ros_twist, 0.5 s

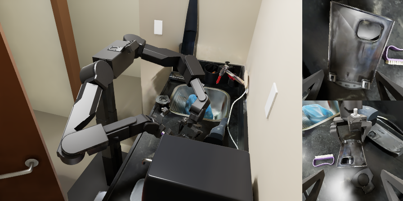R 459 -169 200, 46 61 -64, 80 -60 0, 99. L 543 -51 86, -22 -43 -87, -90 44 1, 91. Base. Camera 687 -985 959, -29 77 -56, 94 35 0

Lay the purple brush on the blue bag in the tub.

right_twist: {linear: {x: 0.000, y: 0.000, z: 0.000}, angular: {x: 0.00, y: 0.00, z: 0.00}}
right_gripper: {position: 0.100}
left_twist: {linear: {x: -0.016, y: -0.018, z: 0.121}, angular: {x: 0.05, y: -0.03, z: 0.73}}
left_gripper: {position: 0.074}
cmd_vel: {linear: {x: 0.000, y: 0.000}, angular: {z: 0.000}}
